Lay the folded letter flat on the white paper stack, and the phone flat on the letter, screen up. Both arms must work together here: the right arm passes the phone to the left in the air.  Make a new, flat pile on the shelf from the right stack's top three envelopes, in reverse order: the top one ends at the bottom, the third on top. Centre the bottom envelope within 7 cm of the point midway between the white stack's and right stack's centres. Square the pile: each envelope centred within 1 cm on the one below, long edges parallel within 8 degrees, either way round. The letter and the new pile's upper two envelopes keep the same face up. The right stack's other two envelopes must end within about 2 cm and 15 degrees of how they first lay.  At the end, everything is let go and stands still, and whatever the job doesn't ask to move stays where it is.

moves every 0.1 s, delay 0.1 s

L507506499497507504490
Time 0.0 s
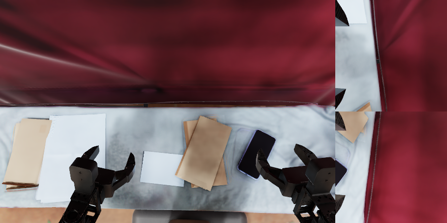C571 R567662279490556582599501511094e578580157 L454665279517558580598501479095e430580161

L513511497494513508490
L517510500493516509491
L518510500493516508495e475505521
L518509501494516508500e476506523
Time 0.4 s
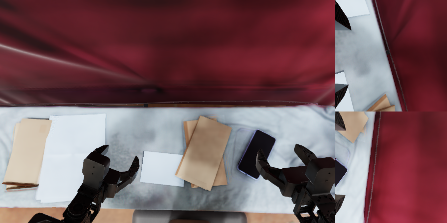C571 R567662279490556582599501511094e578580157 L459670277523568570592508462085e425581165

L518511499494516509500
L519510499493516509500
L518510500493516509500
L518509502494516508500
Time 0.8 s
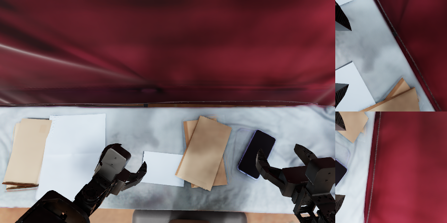C571 R567662279490556582599501511094e578580157 L465676276528578556579514441084e417584175

L518511500494516508500
L518511500494516509500
L517512499493516509500
L517511500493516509500
